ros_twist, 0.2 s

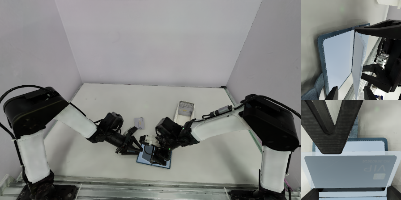R 187 -3 18, 9 51 -85, 98 -18 0, 84. L 185 72 39, -18 -85 -50, -5 -50 86, 33. Camera -183 19 664, 76 0 -65, 2 -100 2

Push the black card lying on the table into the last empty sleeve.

right_twist: {linear: {x: 0.000, y: 0.000, z: 0.000}, angular: {x: 0.00, y: 0.00, z: 0.00}}
right_gripper: {position: 0.074}
left_twist: {linear: {x: -0.002, y: -0.021, z: -0.018}, angular: {x: 0.02, y: 0.03, z: 0.01}}
left_gripper: {position: 0.034}
